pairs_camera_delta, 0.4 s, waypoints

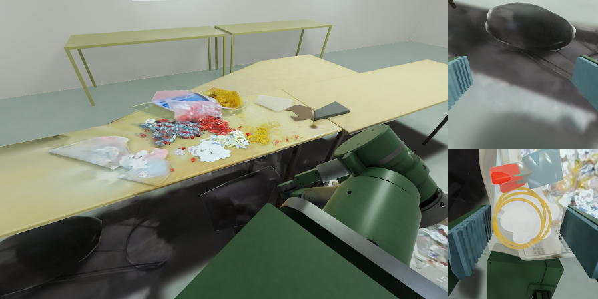R 498 190 785, -1 76 65, 80 39 -45, 57. L -694 559 559, -55 14 82, 71 -44 55, 86. Base. Head -45 42. Camera 590, 1 -75 -66

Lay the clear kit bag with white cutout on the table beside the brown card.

R: position x=-13 y=-107 z=+23 rotation rx=-0.1 ry=+2.2 rz=+1.8 grip=-11 | L: rotation rx=+0.1 ry=+0.0 rz=+0.0 | base forward=+0 left=+0 turn_left=-0.1 | head pan=+0.1 tilt=+0.0
